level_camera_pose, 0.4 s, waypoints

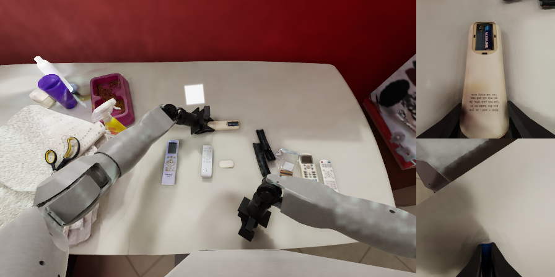R 132 796 39, -24 87 -44, -85 2 52, 9. L 14 798 447, 82 57 7, 5 5 -100, 44. Base. Head 0 65. Camera 810, 0 90 43, 100 0 0
R533699260476587456415502552009 L503700362582557507505505400044 B500500500 E500500

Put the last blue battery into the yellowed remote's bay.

R532699260474587457415501553000 L503700362581558507505504400000 B500500502
